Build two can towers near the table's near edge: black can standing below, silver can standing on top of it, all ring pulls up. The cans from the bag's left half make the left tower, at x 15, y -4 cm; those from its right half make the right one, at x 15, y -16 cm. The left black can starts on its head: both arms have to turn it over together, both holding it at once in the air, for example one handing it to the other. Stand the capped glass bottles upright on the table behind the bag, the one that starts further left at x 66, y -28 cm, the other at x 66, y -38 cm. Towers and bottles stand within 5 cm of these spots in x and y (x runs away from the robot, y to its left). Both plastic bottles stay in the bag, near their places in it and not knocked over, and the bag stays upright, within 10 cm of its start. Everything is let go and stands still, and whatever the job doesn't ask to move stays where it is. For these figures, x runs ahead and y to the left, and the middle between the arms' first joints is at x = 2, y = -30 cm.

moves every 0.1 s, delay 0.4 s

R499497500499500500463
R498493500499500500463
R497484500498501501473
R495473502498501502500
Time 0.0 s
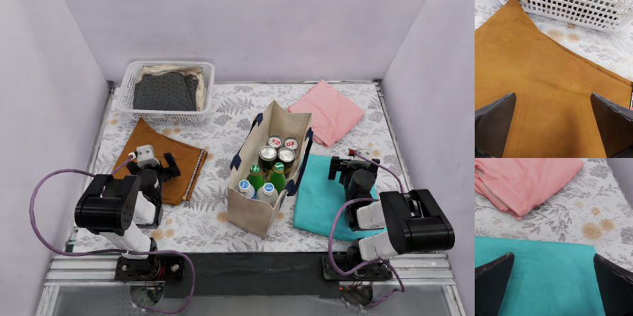C559 R592723383519520596598486484086 L432726388487519597597484516087

R492465503496501503500
R490464501493502503500
R489467494488502503500
R488469489485503503500
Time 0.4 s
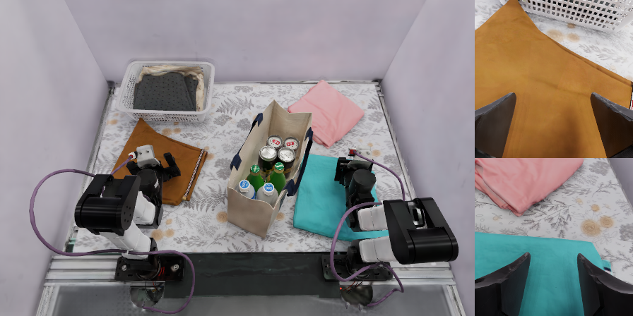C559 R592722382519522596598486484049 L432726388487519597597484516087

R487463484484504503500
R486457480484504504500
R484451476484505504500
R484449473484506504500
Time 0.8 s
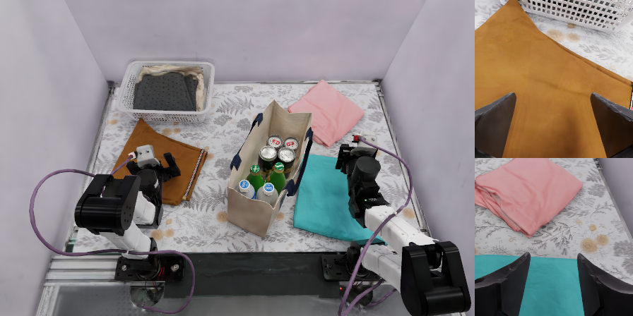C559 R589706384518521596598489484049 L432726388487519597597484516087

R480449470485506504500
R478451469485507503500
R471459470485507503500
R466463472486508502500
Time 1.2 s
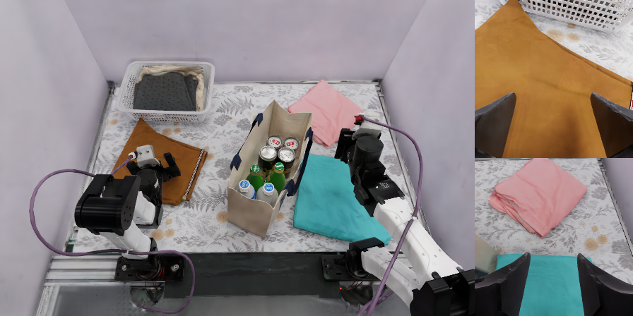C559 R583690382517529594599492485049 L432726388487519597597484516087

R467475476488509501500
R471484480490510500500
R476490483492511499500
R488493487495510498500
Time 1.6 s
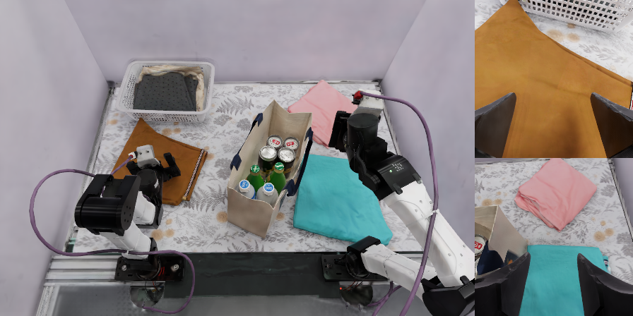C559 R572669376514538591599497486049 L432726388487519597597484516087

R484492489497509499500
R481492490498509499500
R470488491498508500500
R477491493499507499500
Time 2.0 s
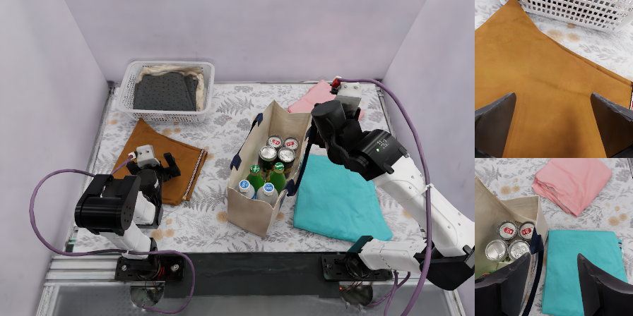C559 R555661372513550586599499485049 L432726388487519597597484516087

R479498493499507499500
R481501491499508498500
R476499492500507499500
R478505492500507499500
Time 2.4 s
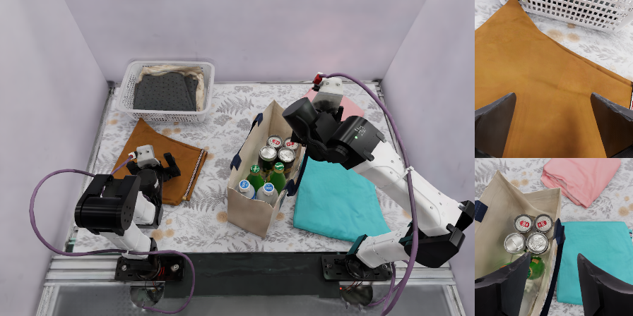C559 R544659370515554583598500483049 L432726388487519597597484516087

R489510492500507498500
R497509492501507497500
R501502495503505498500
R504502497503504498500
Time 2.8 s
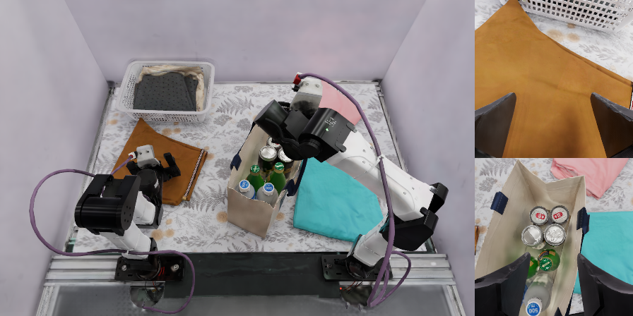C559 R533661368517557580598500479049 L432726388487519597597484516087

R506502498504503497500
R508504499504503497500
R508505498504502497500
R506501499505502498500
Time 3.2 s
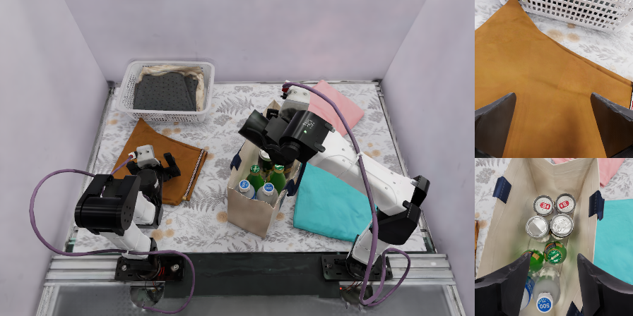C559 R529666366519560578597500476049 L432726388487519597597484516087

R506498499505502499500
R506495499506501500500
R507493499506501500500
R508491499506501500500
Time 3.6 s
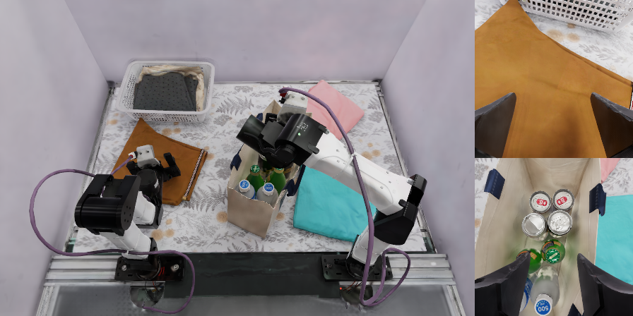C559 R530670366522561576597497474049 L432726388487519597597484516087

R507488499506501500500
R507488499506501499500
R507489499505501499500
R507489499505501499500
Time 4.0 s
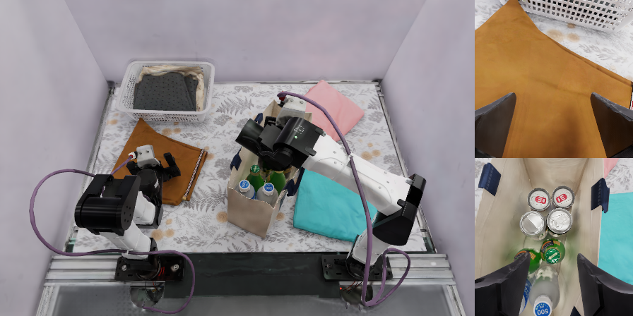C559 R530673366523561576596497474049 L432726388487519597597484516087

R507490499505501499500
R506493499504501498500
R505497499
R503501500
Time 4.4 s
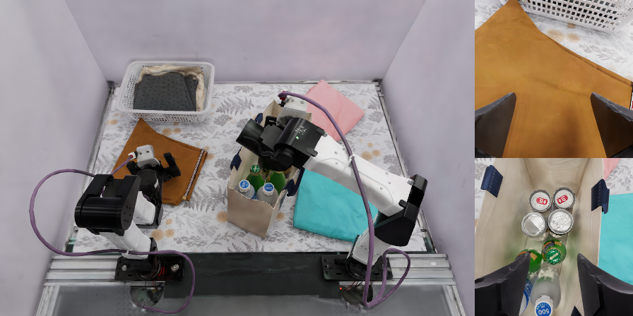C559 R530672366522560577596498474049 L432726388487519597597484516087

R502503500
R501503500
R500503500
R500503500
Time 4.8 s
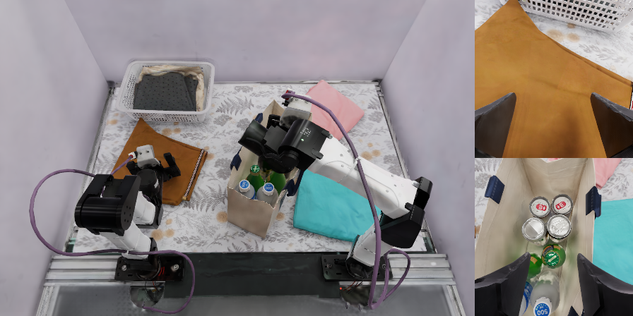C559 R531669366522556580596500473049 L432726388487519597597484516087

R499503500
R499503500
R499502500
R498502500
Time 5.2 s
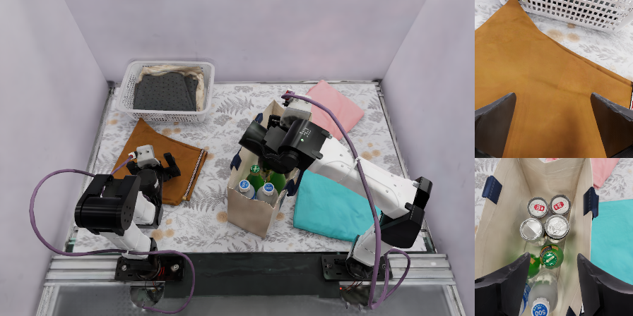C559 R531669365523556580596499473049 L432726388487519597597484516087

R498502500
R498502501
R498502501
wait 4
R497510500
R495520499
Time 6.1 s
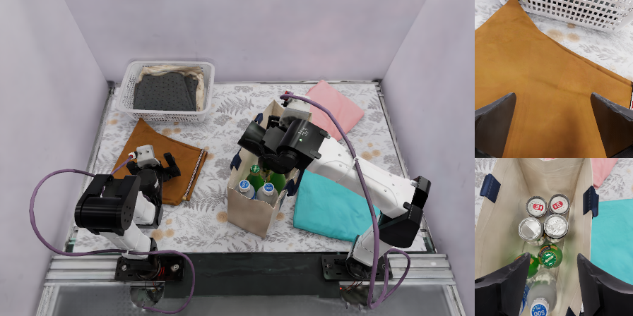C559 R531670365524556579596498473049 L432726388487519597597484516087

R493534499
R491539498500500503500
R490525499502499506500
R491522500503499508500
R491520501504499509500
R494519500503500508500
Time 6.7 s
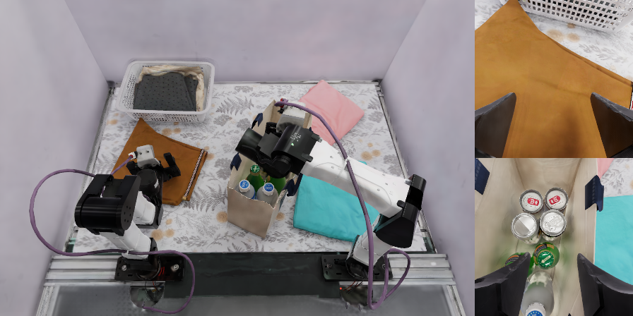C559 R532678365527557577596492473049 L432726388487519597597484516087

R493517500503500507500
R493513500503499507500
R494513499503499506500
R496510498502499506500
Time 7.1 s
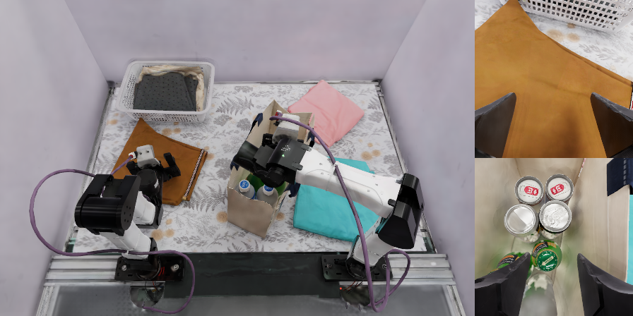C559 R531689365527557577596492473049 L432726388487519597597484516087

R496504498502499506500
R497501499502499505500
R498501498502499505500
R498502498502499504500
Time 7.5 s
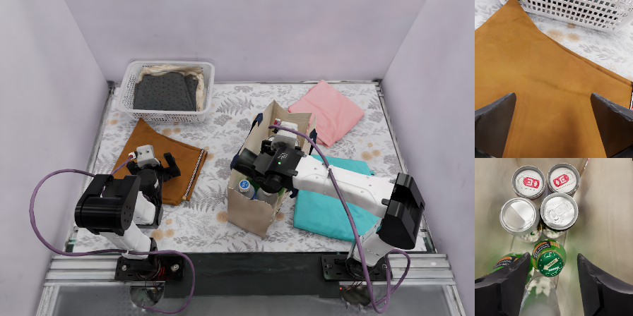C559 R530697365526557578596493472049 L432726388487519597597484516087

R499503497501499504500
R499502497501499503500
R499500497501499503500
R500497497501499503500
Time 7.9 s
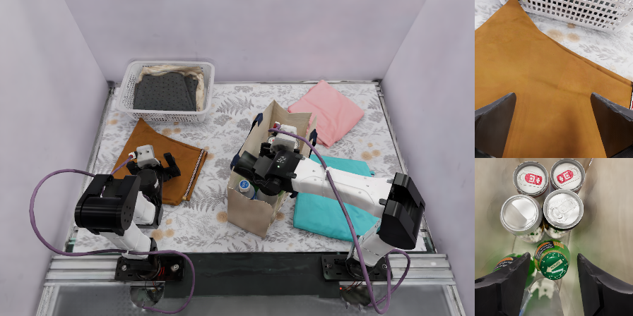C559 R530699366525557578596495472049 L432726388487519597597484516087

R500496497
R500496497
R501495496
R501495496
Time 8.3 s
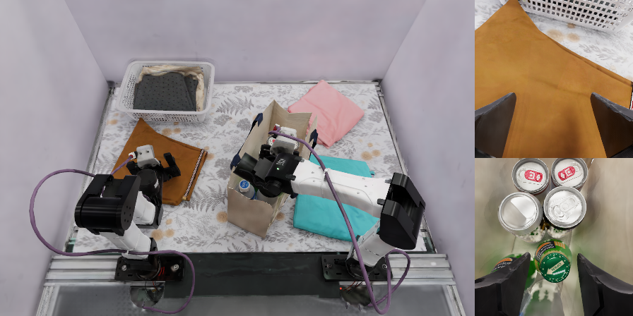C559 R529701366525557578596496472049 L432726388487519597597484516087

R501495496
R501496497
R501498498
hold
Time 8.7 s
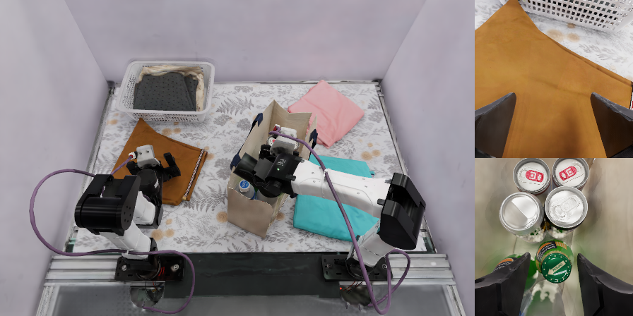C559 R529702366524557579596497472049 L432726388487519597597484516087

R501502499
R501502499
R501502499
R501502499
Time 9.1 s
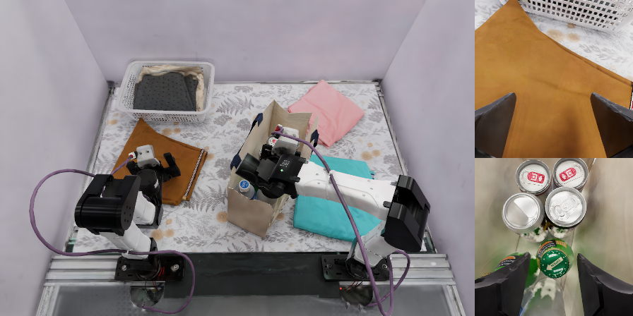C559 R529700365522556580596500473049 L432726388487519597597484516087

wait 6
R500501500499500500460 L500500500500500500463
R500501500499500500460 L500500500500500500463
R500501501500501500462 L500500500500500500474
R499500501500501500470
R499500501500500500470
R498500501500500500470
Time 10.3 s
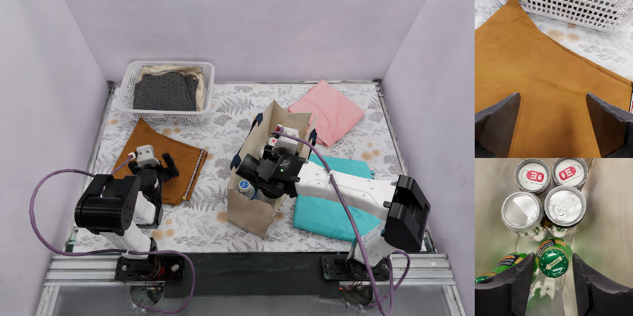C559 R529700365522557579596499473038 L432726388487519597597484516077

R498500501
R497490501
R496481500
R494466499 L502497500
R494452499 L504494500499501500500
R494443501505501502490 L505492500
R495436503507501503490 L509485500499503500500
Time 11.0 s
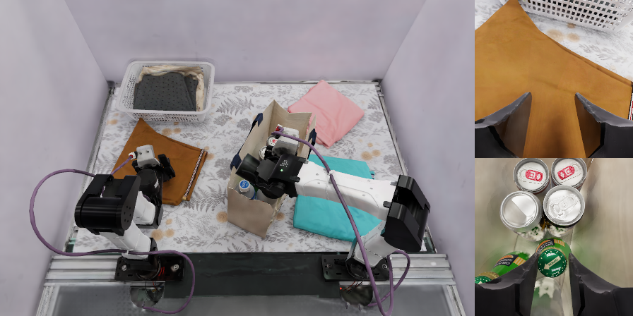C559 R530700365523557579596499473030 L432726388487519597597484516050

R496435504508502502490 L513482501497504500500
R496440504508502502490 L514483501496504500500
R496437506509500502490 L519476501495505501500
R498434508510499502490 L523476499492506501500
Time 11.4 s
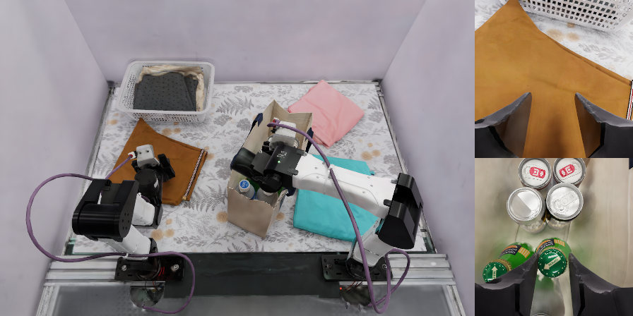C559 R528692362523562575597495474030 L432725387487520597597484516050

R500423515512495503490 L528471495490508502500
R502415521513492503490 L530465493489508502500
R508411524515489501490 L534464489486509503500
R510431521513492501490 L523482489486506503500
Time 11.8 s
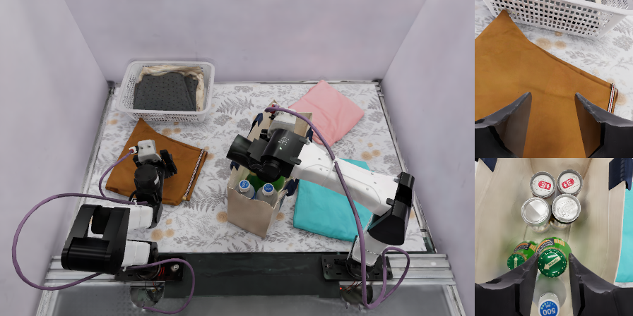C559 R526681362523562575596495474030 L436718387491519598598484512050

R513431522514492500490 L524482487485507504500
R516430521516492499490 L526480484485508504500
R519415523520490501490 L536463482487510504500
R518428520519494503490 L528465487492508503500
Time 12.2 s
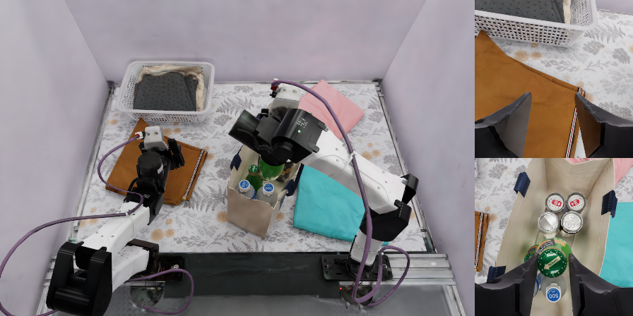C559 R524659365514559580599500483030 L448701387503521598599485501050

R521428523521495503490 L526465485492507503500
R521428527523495503490 L526470483490507505500
R519429532524495505490 L531466483490508505500
R515434527523497509490 L524473487494506503500
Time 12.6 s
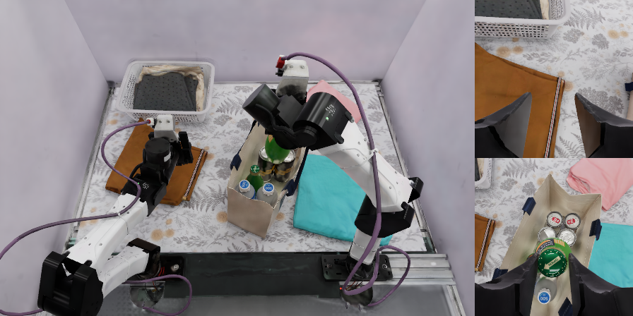C559 R527645369507554584600498494030 L458692384513532594599487491050

R514432525523497511490 L518481488494504504500
R515431523523496512490 L517485488493504505500
R516433531523496512490 L527475487493507505500
R518431539525497512490 L532467487495508504500
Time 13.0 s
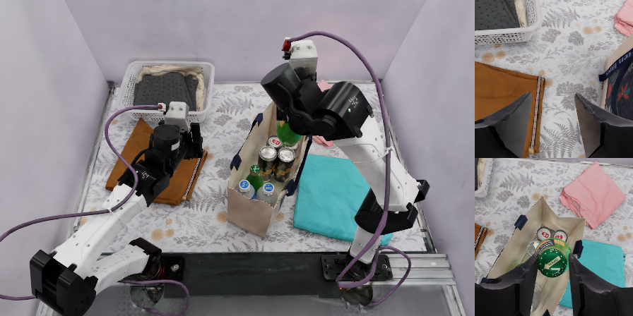C559 R531638375504548587599490501030 L468679380522537590598489481050

R515434530524498513490 L520478489496505503500
R512434530525497512490 L520483488496505504500
R507440533523495512490 L522487487495505505500
R507444541523494511490 L533481485495507505500
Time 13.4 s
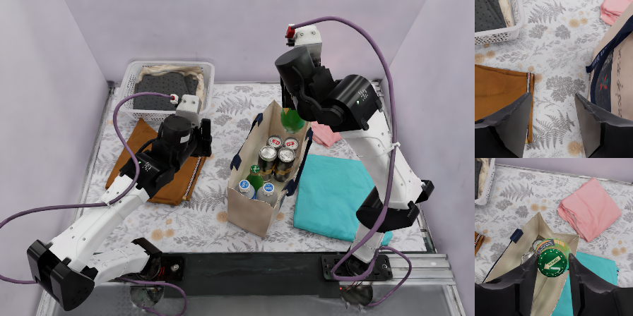C559 R534634383500545589599488506030 L476673377527543586596491475050

R508446548523495511490 L538478484496509505500
R504454552522495510490 L537483483496508505500
R497462553520494509490 L536488483496508506500
R492465552519493509490 L537491483496508506500
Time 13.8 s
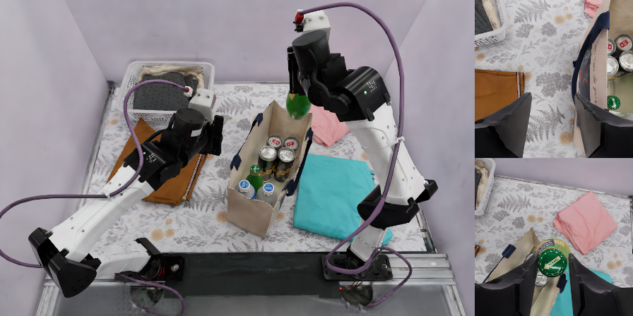C559 R538631391497542591599488509030 L485668373532547582594493467050

R491468550518493510490 L532496485497507506500
R492469548518493511490 L528499487498506506500
R493466547519494511490 L523502489498505505500
R494454536522495511490 L515499493499503503500
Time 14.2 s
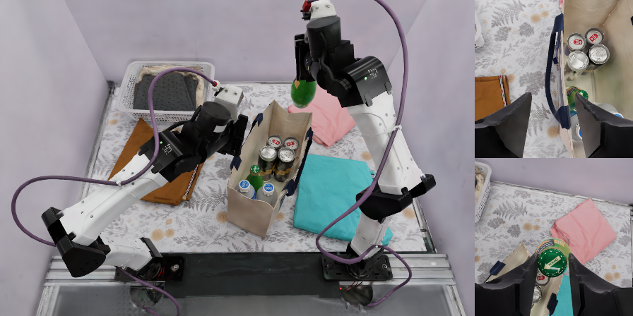C559 R542634403495543590599488512030 L499662368540551576590496456050

R493457537521496511490 L511502496500502502500
R491462538520496511490 L508505497500502501500
R491468542519496510490 L510509496500503501500
R494462538520497510490 L509509497
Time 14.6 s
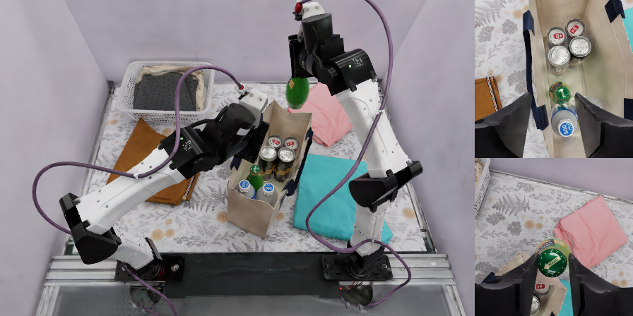C559 R540645414490550586598490517030 L509664364543556570586499448050

R494465538519497510490 L507516499
R493465539519496510490 L506519501
R492468542519496510490 L504523502
R493461538521497509490 L503512501502502498500
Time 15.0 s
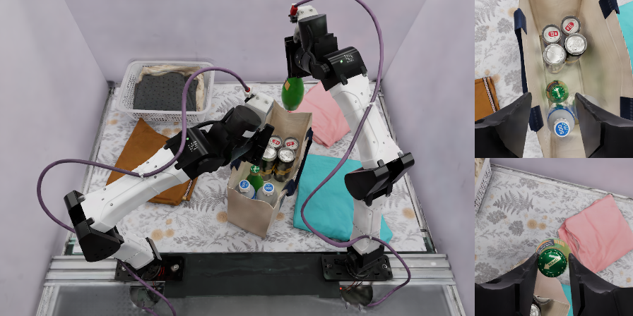C559 R539653420487555583598492521030 L510665362544558569585500447050

R492462539521497509490 L504497501503502496500
R492461539522496509490 L504486501504501495500
R491464542521496510490 L504485501504501495500
R493460539522497509490 L502487501504501496500
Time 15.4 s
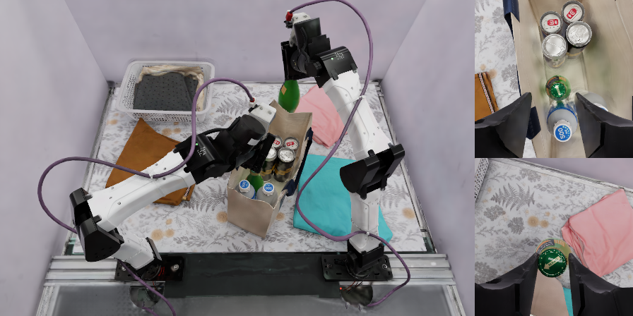C559 R538662425485560579597494523030 L511674362541561567584502446050

R493468541520497508490 L502488501503501497500
R492470541520497508490 L501489501503501497500
R491472544520496509490 L501494500
R492463540522497509490 L501497500
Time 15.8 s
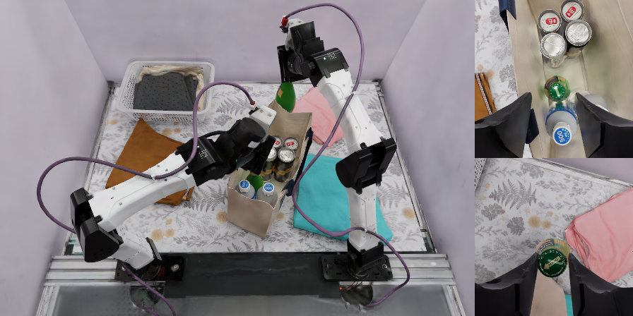C559 R536672431482564575597497526030 L511676362542561567584502446050

R492466541521497508490
R492468542521497508490
R491473544521497508490
R491478547521497508490
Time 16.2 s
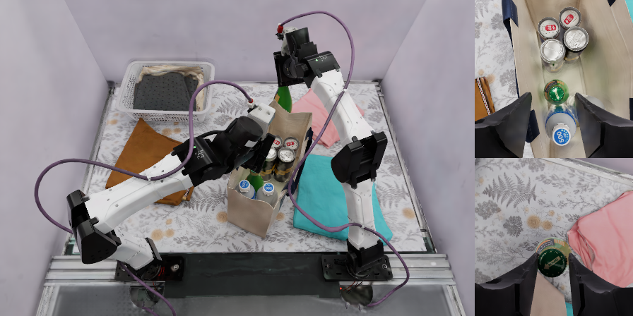C559 R535683436481568571596498527030 L512673363544558569584501445050

R490479547521497508490
R492468543522497508490
R492468542522498508490
R492467541522498508490
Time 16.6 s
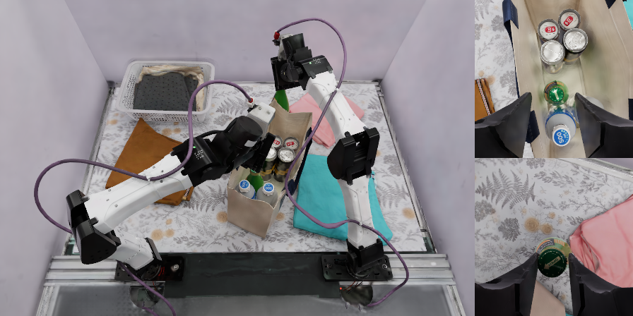C559 R534693440480570568596499528030 L512673363545557569584501445050

R493464537522498507490
R493471536520498507490
R494477534518498506490
R495480532517499505490
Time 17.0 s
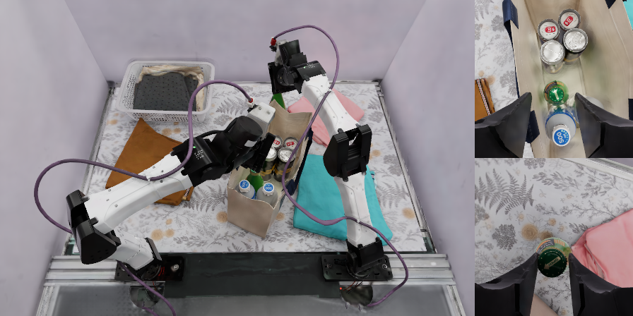C559 R533701445479571568596500530030 L512673363545557569584501445050

R496485530516499505490
R497488528514499504490
R498491525513499504490
R499493521510499503490
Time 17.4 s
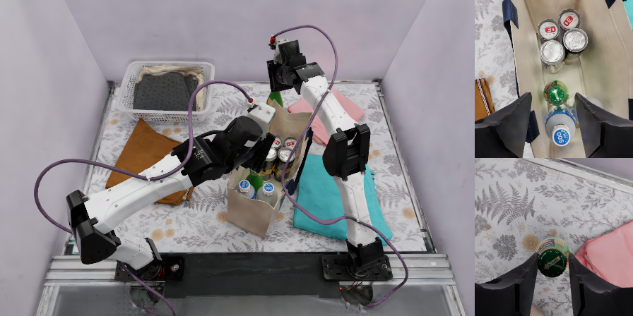C559 R531701449477566572595500530030 L512673363545557569584501445050

R500496520510499503490
R501499517508499502490
R501502517508499502490
R502503513506499501490
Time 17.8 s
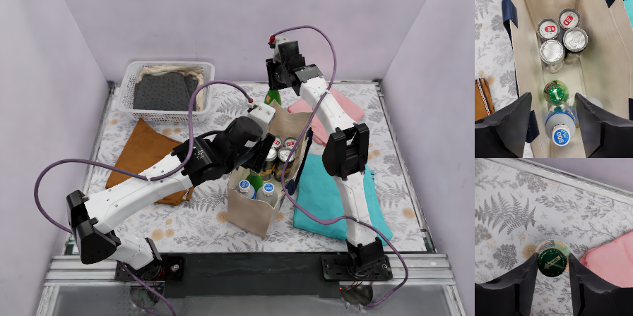C559 R530701452476562575595501530030 L512673363545557569584501445050

R503503511505499501490
R504503508503499501490
R504503507
R504503505
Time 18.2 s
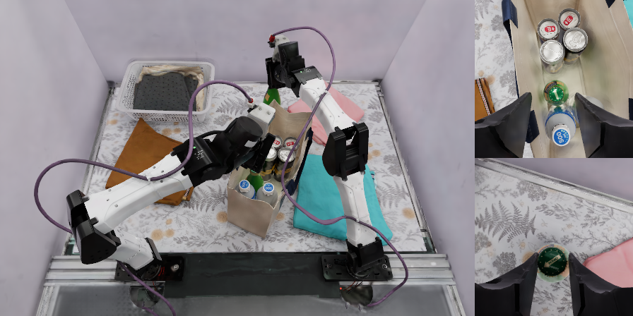C559 R529700455475558578595501530030 L512673363545557569584501445050

R504503505
R504503505
R503503504
R503503502
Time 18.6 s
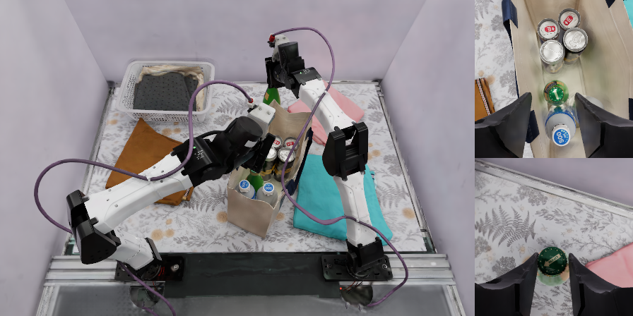C559 R529700456474556579595501531030 L512673363545557569584501445050

R503503501
R503503501
R503495499
R504487498
